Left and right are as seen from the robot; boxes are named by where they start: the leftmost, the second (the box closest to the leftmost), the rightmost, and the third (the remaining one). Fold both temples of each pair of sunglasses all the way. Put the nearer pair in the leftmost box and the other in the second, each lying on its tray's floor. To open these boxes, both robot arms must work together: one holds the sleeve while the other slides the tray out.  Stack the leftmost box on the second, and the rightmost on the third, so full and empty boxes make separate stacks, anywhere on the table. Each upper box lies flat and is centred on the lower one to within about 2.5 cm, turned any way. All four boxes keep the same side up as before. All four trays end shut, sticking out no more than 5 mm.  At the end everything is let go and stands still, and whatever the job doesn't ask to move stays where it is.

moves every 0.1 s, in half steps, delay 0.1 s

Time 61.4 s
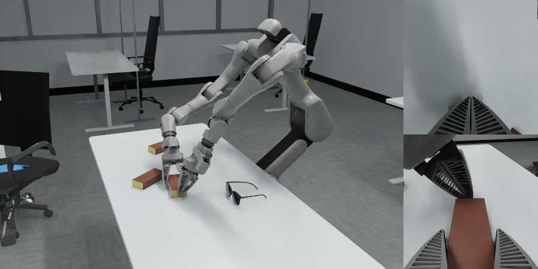C519 R473701657517561423402504481089e524631777 L475704635452587492415452481000e555556618

L502500504
L502500504
L500500503
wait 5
R500498500500500500519 L503494490
R500498500500500500519 L506490477
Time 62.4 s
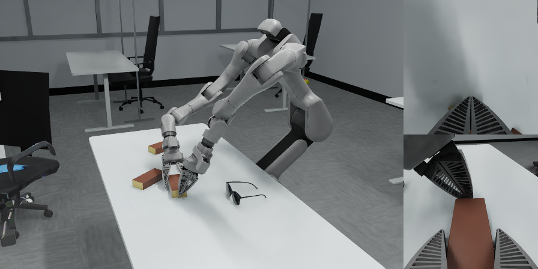C519 R474701657517561423402504481089e524631777 L475704635452588492414452481000e555555617

R499496502500500500518 L507466451500502500540
R497494503 L505444431499500502540
R498468512 L496432436499498504540
R500444521 L494436451499496504525
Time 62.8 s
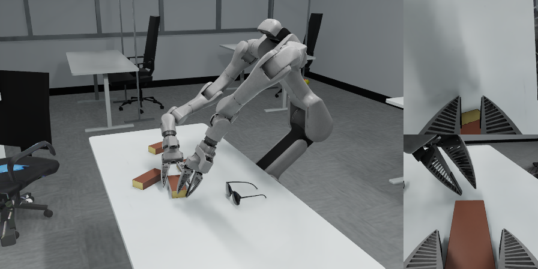C519 R473699657517561422402503481106e524631779 L479698626453588493414453481040e561550614

R513424540497502497460 L490448481502486504540
R526410556494504498460 L486460507505478504540
R546416573491506498460 L489466525509466505527
R561422583490506497460 L495470537513456503511
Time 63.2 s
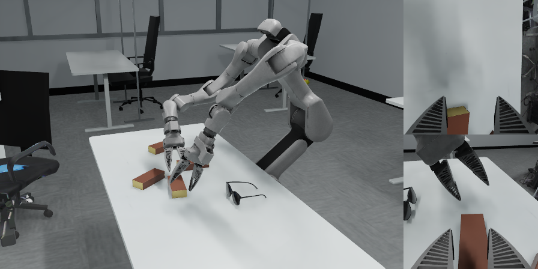C519 R475680665515557419401503484058e526632792 L476688626452587491418451469090e566546613

R572430589488506495460 L499472541514450502500
R573432587488506495470 L501474543512450502500
R577436588488506495485 L501478543513450500500
R579436587488506495500e599492591 L497476544514450502500
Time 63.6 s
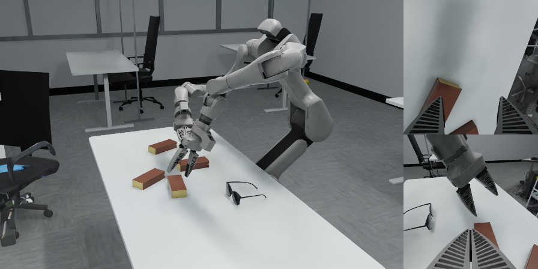C519 R486660681511547412401502489000e538632813 L475679636453587484438454436097e562549614

R571446593488506495500e604486582 L491470545513450503500
R565456596488506493500 L486466548513448506500
R544476600490504494500 L480462549513448506500e463500529
R529492600491502495500 L477460549515450507500e465492533
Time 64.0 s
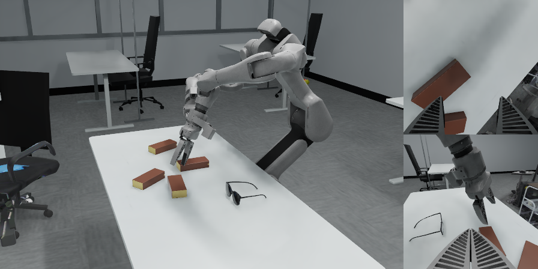C519 R494646701506538408400502495000e556629829 L475673646459588477468462413097e554550619

R516500574494502495500 L480466549515452507500
R513504547495502493500 L475462549513450506500
R505502522 L466482550513450506500
R505502507 L460504550515452507500e452492557
